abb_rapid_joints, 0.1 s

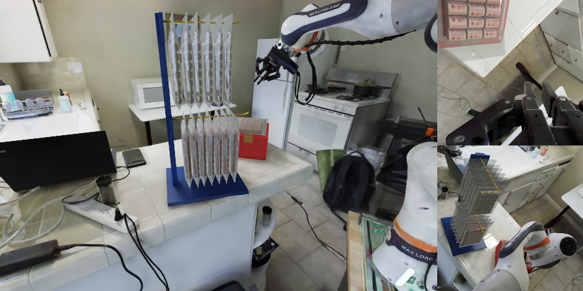R joints 12 -1 -42 -105 20 140 27, 622 -314 327, 63 -8 -77, 73 39 56, 16. Camera 264 652 466, 46 -78 -42, -86 -51 0
MoveAbsJ [12.3,-1.3,-42.0,-105.5,20.3,139.6,26.7], vmax, fine, tool0;
g_MoveTo 15.5;

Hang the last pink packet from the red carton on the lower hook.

MoveAbsJ [8.9,2.0,-44.8,-103.6,35.7,135.9,14.3], vmax, fine, tool0;
g_MoveTo 16.4;
